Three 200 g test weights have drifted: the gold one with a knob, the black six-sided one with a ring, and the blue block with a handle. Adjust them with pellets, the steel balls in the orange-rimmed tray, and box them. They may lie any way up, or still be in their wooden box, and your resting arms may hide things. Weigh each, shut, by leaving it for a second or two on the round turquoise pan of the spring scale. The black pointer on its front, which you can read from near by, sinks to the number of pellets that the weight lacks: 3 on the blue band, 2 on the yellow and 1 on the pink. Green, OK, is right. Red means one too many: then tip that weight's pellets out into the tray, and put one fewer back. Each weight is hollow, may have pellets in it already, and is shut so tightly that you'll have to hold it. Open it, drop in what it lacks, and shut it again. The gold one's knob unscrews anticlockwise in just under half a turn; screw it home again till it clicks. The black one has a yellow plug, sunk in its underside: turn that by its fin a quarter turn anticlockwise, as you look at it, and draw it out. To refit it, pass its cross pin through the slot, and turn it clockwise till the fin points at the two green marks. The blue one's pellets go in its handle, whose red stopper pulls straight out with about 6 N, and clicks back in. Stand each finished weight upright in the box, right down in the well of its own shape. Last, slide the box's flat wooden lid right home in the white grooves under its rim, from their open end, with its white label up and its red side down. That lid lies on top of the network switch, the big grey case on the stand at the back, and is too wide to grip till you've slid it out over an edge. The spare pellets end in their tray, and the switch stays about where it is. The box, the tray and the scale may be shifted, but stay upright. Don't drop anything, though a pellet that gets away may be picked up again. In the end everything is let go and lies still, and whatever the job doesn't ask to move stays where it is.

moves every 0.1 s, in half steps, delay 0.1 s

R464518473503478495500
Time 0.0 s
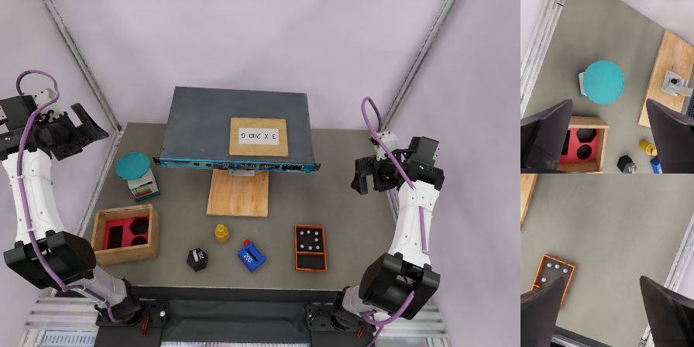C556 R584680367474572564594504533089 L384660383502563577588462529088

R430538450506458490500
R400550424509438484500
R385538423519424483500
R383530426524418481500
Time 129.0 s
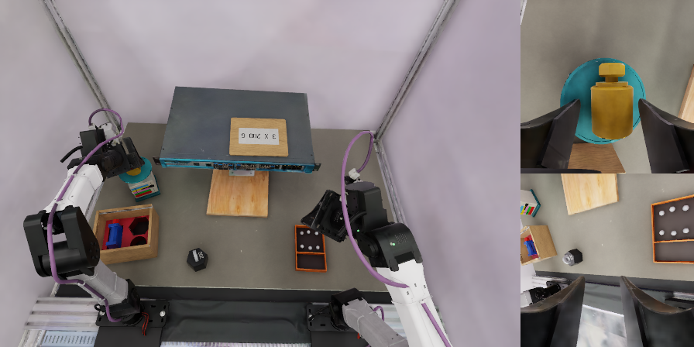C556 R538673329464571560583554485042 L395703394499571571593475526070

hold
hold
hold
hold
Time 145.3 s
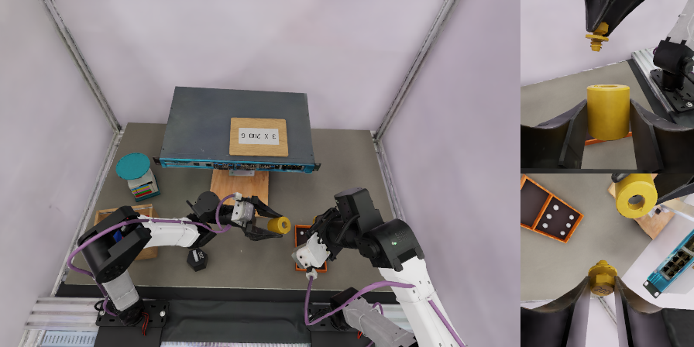C556 R544676327461584537445446564027 L521684330598488482484516403046

R605642501470546488490
R603628504479542493490
R596622512479546493490
R588624519475548491490
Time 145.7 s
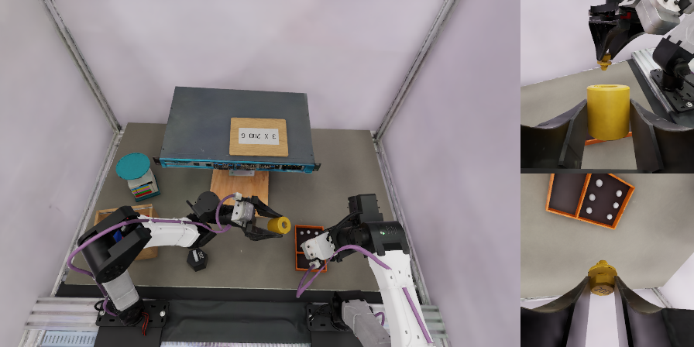C556 R562697327477592531466463586027 L521684330598488482484516403046

R565624518467554489490
R557626513459564487490
R542614503458572481490
R532600492459576479490
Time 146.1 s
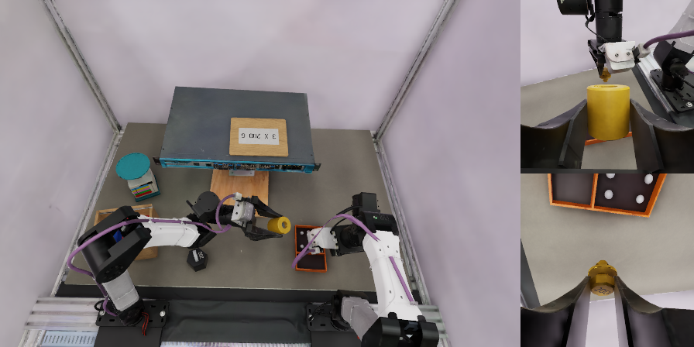C556 R571715330485597517488481597027 L521684330598488482484516403046

R520584488467570477490
R516574484472562476490
R515562481481544480490
R513552480488530484490
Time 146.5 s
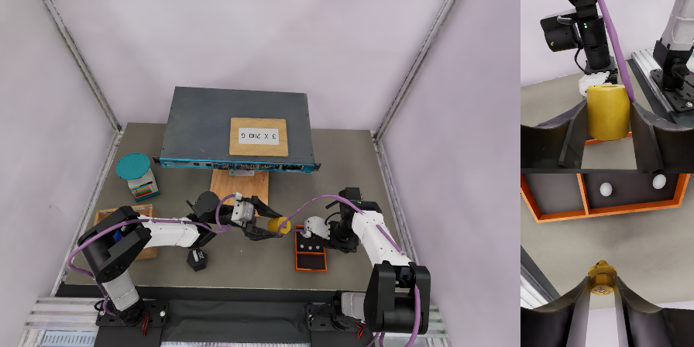C556 R573727331495600503517498599027 L521684330598488482484516403046

R512538479493516487490
R510530478494510490490
R508528477493504492490
R507528474493502492490
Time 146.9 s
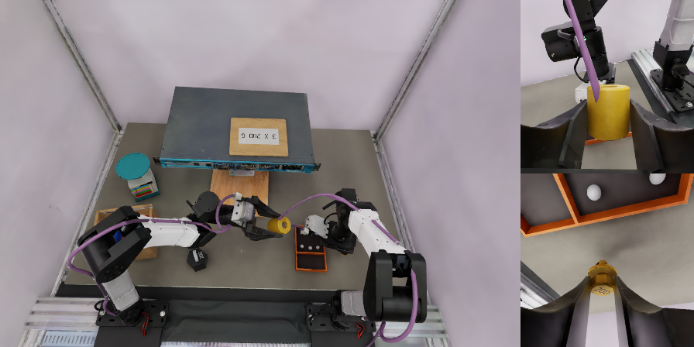C556 R573730332498600502526498597027 L521684330598488482484516403046

R507526472490502492490
R507520472490502492490
R507516474490502492490
R506516473490500492490
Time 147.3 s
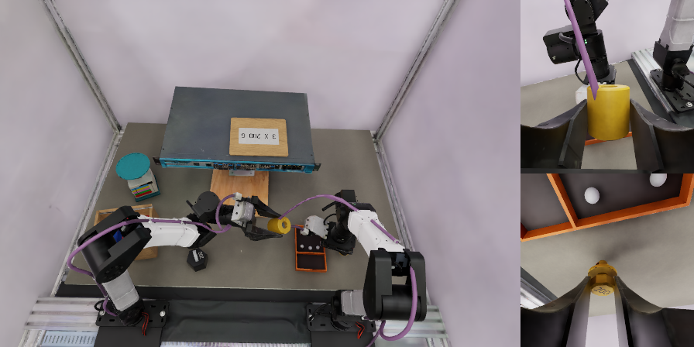C556 R573732332498600503526498597027 L521684330598488482484516403046

R506516473490500492490
R505514475492500493490
R505508482494500494490
R504502493
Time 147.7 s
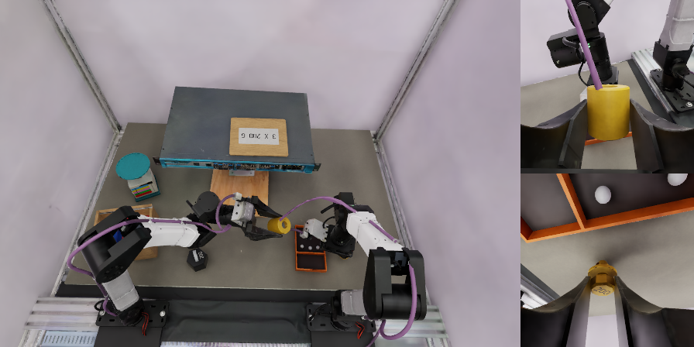C556 R574734329500600499526501597027 L521684330598488482484516403046

hold
hold
hold
hold
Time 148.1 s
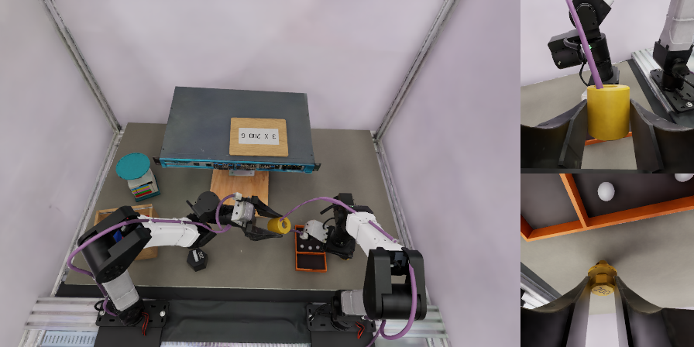C556 R574734329501600499526501596027 L521684330598488482484516403046

R498500499499500502518
R498500499499500502518
R498500499499500502517
hold
hold
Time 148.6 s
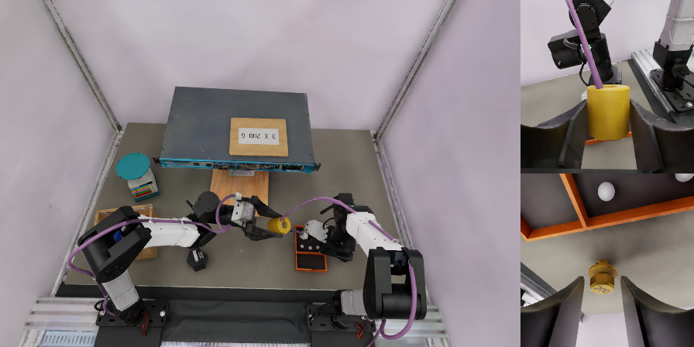C556 R574734329501600499526501596043 L521684330598488482484516403046

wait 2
R501484503512500500500
R501470503522500501500
R501452503522500501500
R500442500518500501500
R499442497506500501500
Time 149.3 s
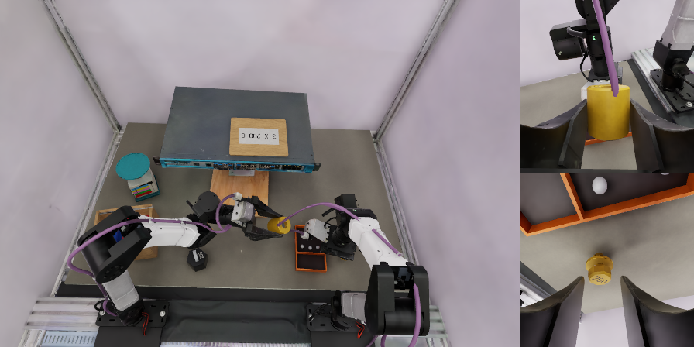C556 R574730329501600508526492596043 L521684330598488482484516403046

R498438499
R484428521508510518479
R470424534511520534479
R441450552517526555484
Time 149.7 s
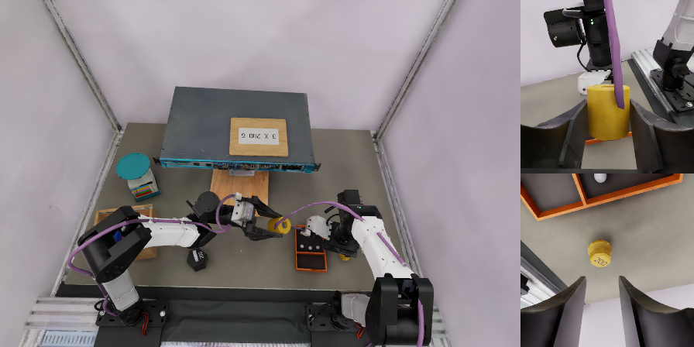C556 R574722330499600509527492596031 L521684330598488482484516403046

R418478565520528566500
R395514570524526573500
R381526583530524574500
R382534581534520567500
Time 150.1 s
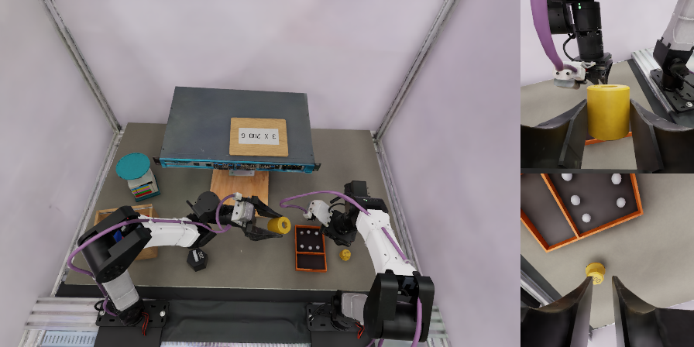C556 R565720336476596517542494591023 L521684330598488482484516403046

R384534577532516561500
R394526572534510551500
R405518568533506543500
R417510559533502535500
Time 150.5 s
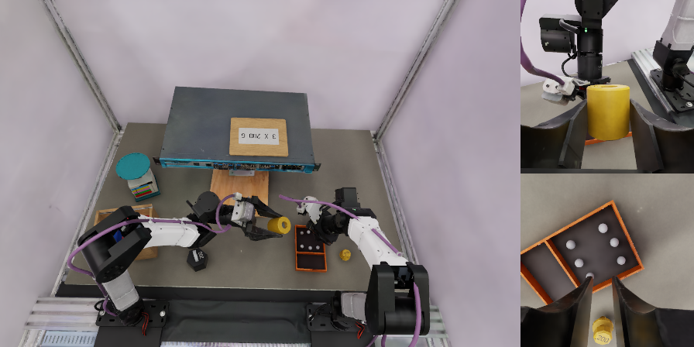C556 R551728343457586528550497587023 L521684330598488482484516403046

R425506552534498530500
R444496542528498524500
R464488537522498519500
R477480533517500514500
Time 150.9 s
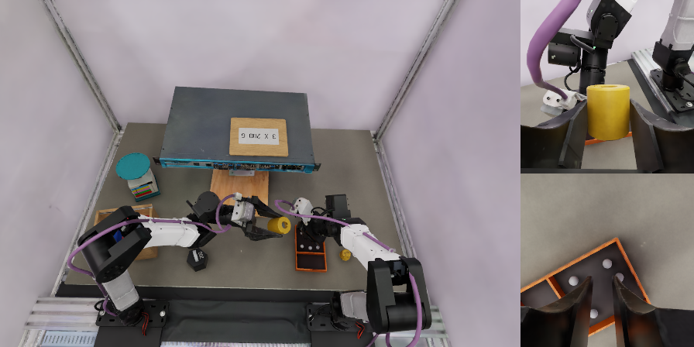C556 R543732346449578536551494586023 L521684330598488482484516403046

R482482524515498510500
R484484516510498510500
R484486512509498509500
R486488508507496508500
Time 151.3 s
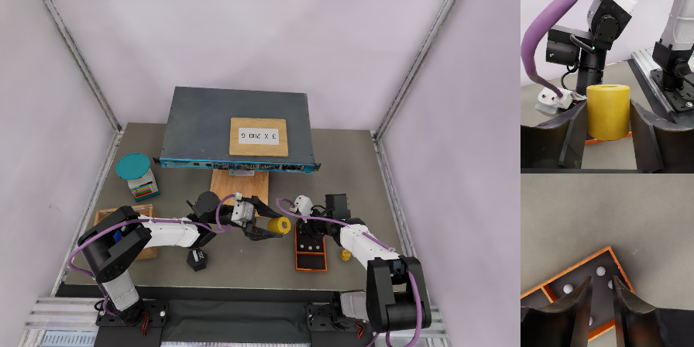C556 R542731349447575539551492585023 L521684330598488482484516403046

R490492506506498506500
R495494502
hold
hold
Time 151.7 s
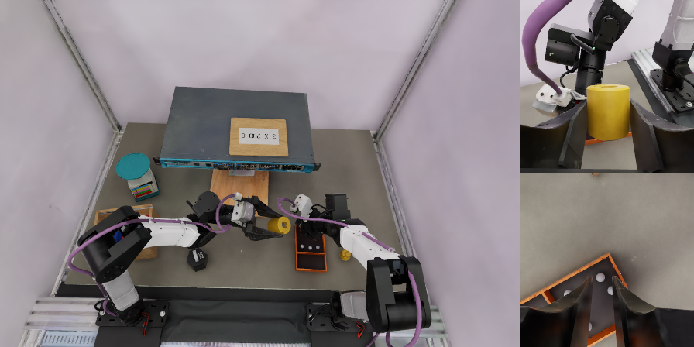C556 R540730350445573540551491586023 L521684330598488482484516403046

hold
hold
hold
hold
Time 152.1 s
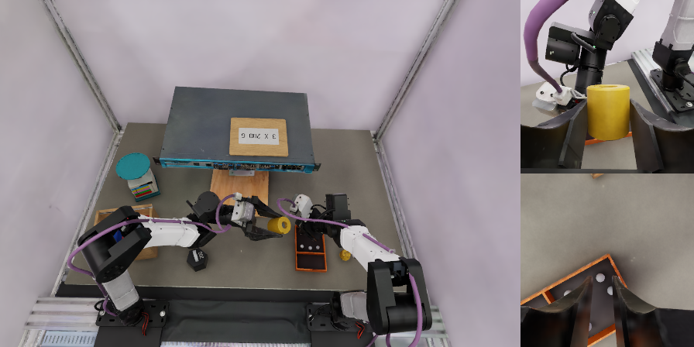C556 R540729350444572541551491586023 L521684330598488482484516403046

hold
R500514500495500497500
R500524500490500497500
R502524501489500496500
R503528502488500498500
R505520507490502497500
R503518511492502498500
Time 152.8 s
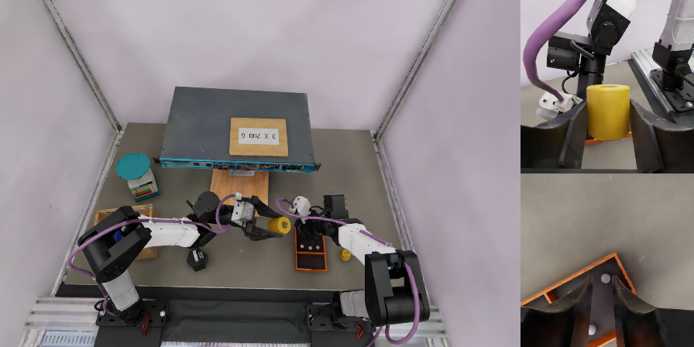C556 R540733348444575536550496586023 L521684330598488482484516403046

R504516514492502498500
R504512518495502497500
R503510520495502497500
R503504524
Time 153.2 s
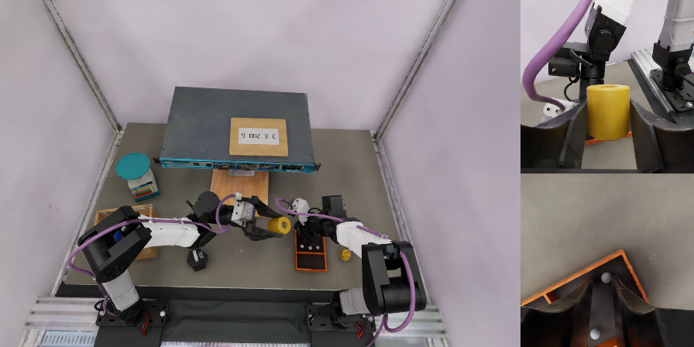C556 R540737347445577532550500587023 L521684330598488482484516403046

R503504520
R505504516
R505502512
R505502512
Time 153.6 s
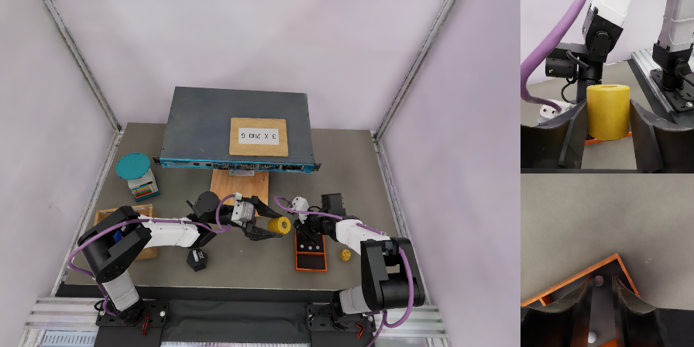C556 R540737348445577532550500587023 L521684330598488482484516403046

R506502510
R506502510
R506502510
R506502506
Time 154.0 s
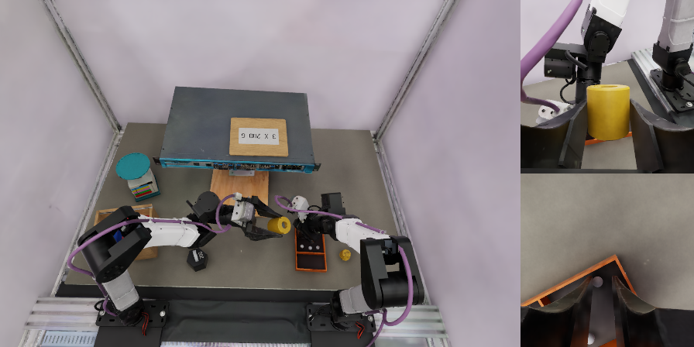C556 R539737349444577532550500587023 L521684330598488482484516403046

R506504501
R505502498
R505504498
R505502498
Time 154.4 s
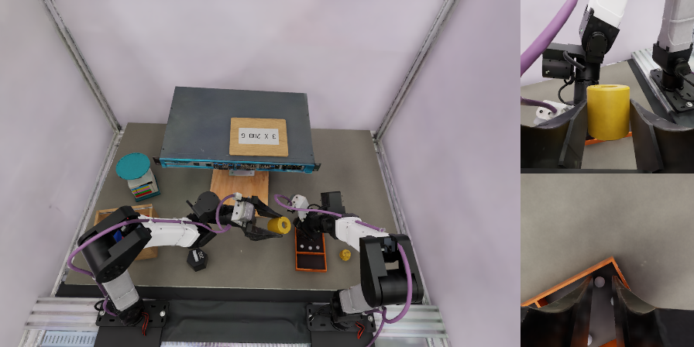C556 R540737350445577532550500586023 L521684330598488482484516403046

R505502498
R504502497
R502502497
R502502497
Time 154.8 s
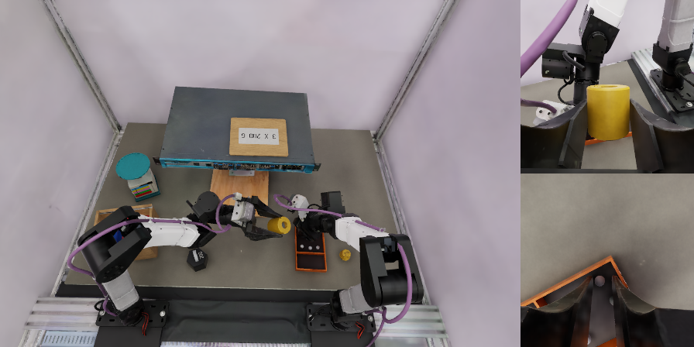C556 R540737350446577532551500586023 L521684330598488482484516403046

R502502497
R502502497
R500502496
R500502496
R500502496
R500502496
R500502496
R500502496
R502502497
R502502497497500501484
R500502496497500501484
R498502495497498501489
R497502494
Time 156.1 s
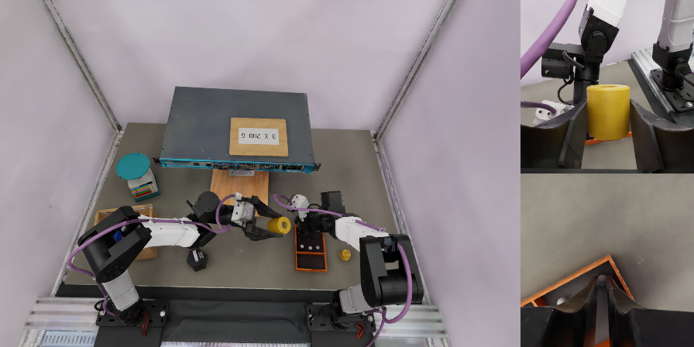C556 R540737350446578533551499586011 L521684330598488482484516403046

R497502494
R496502495
R496502495499498502504
R497502496
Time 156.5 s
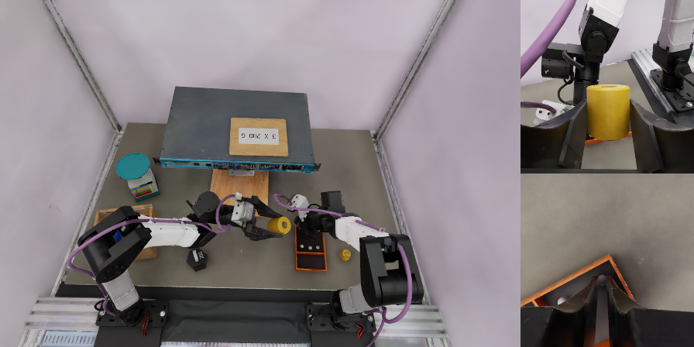C556 R540737350446578532551499586011 L521684330598488482484516403046

R497502496
R497502496
R496502495
R497502496
R497502496
R497502496
R497502496
R497502496
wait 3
R501474498510500503500
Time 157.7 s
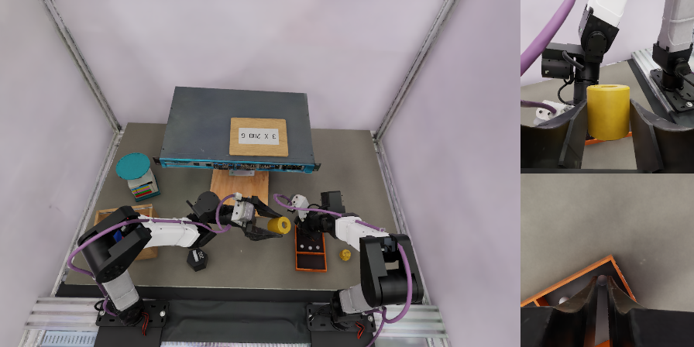C556 R540737350446578532551500586011 L521684330598488482484516403046

R503446499521500507500
R516412493521496523500
R528378499524494539500
R521350503528486541500
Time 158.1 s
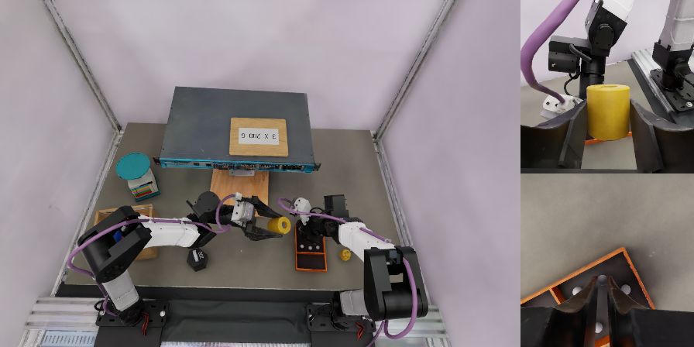C556 R541733346442574533551502586011 L521684330598488482484516403046

R501334494529476534500
R474318485534466521500
R463316475534466512500
R472322464530468508500
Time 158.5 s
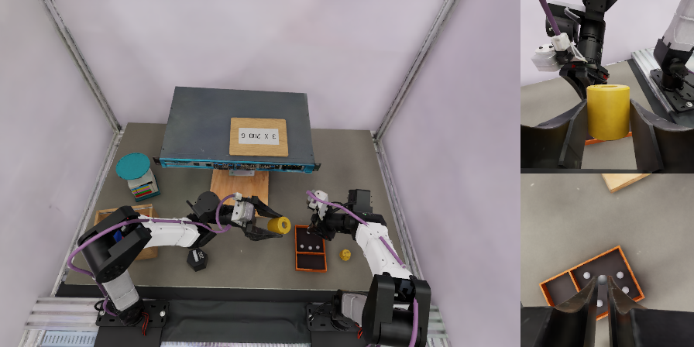C556 R543713344429562535545501589011 L521684330598488482484516403046

R479328456529470505500
R477334451529468509500
R471340445530466512500
R455364445529466514500
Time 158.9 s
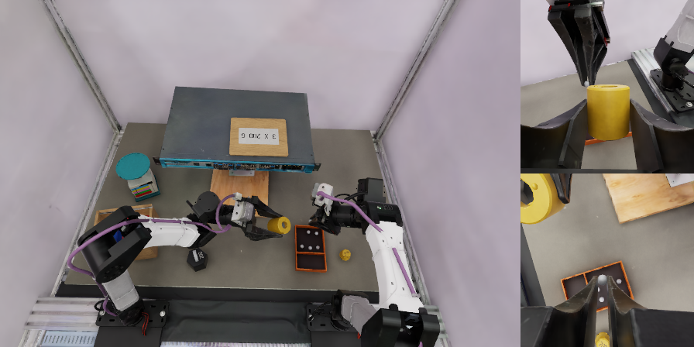C556 R540691338423556531532492594011 L521684330598488482484516403046

R441384449527468513500
R430418457525470512500
R427436466526472510500
R432450483526478510500
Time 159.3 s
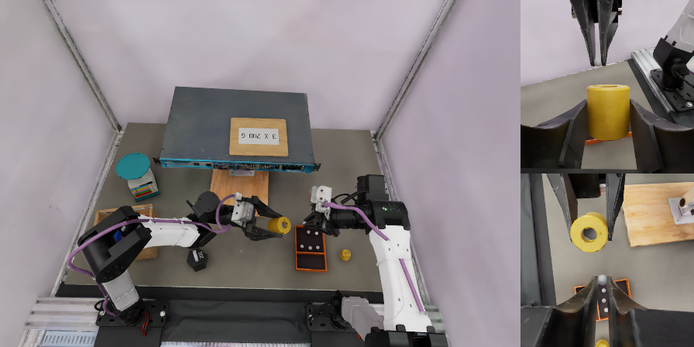C556 R532679330416550521517487598011 L521684330598488482484516403046

R433462497526482510500
R447480509521490507500
R459488521519496506500
R475492532519504503500
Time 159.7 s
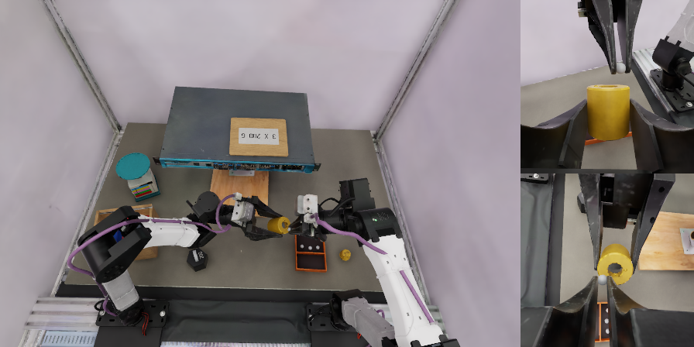C556 R522677325412546511504484599011 L521684330598488482484516403046

R481494535520508502500
R489488533521508500500
R492482530522508501500
R496480528521506500500 L500494496
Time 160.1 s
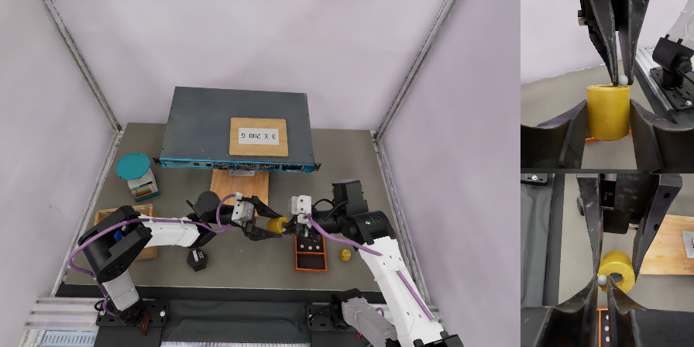C556 R519679326411545511505484599011 L521685330598489482483515403046

R499480527521506500500 L500492496
R499480527519504499500 L500492496
R499482527519504499500 L500494496
R500482525518504501500 L500494496
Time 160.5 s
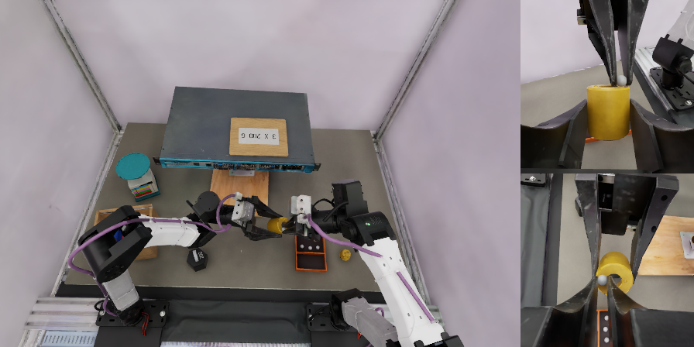C556 R519679326411545512505483598011 L521685330598489482484515403046

R499482522516504500500 L500494496
R500486516512504500500 L500494496
R500488504506502501500 L499496497
R500490500
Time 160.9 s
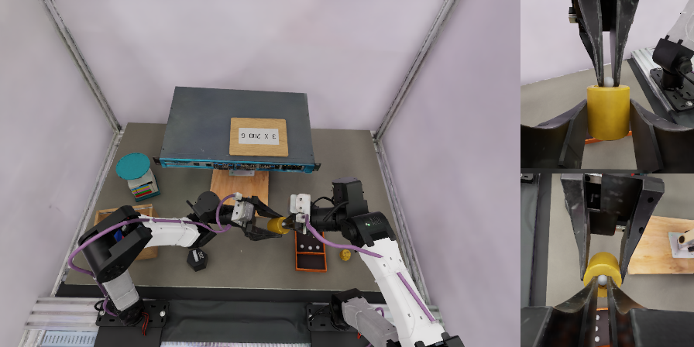C556 R519678329412545517507477597011 L521685330598488482484516403046

R500492500
R498494499
R499496497
R499496497
R499496497
R499496497
R499496497
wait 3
R500498500499498502514
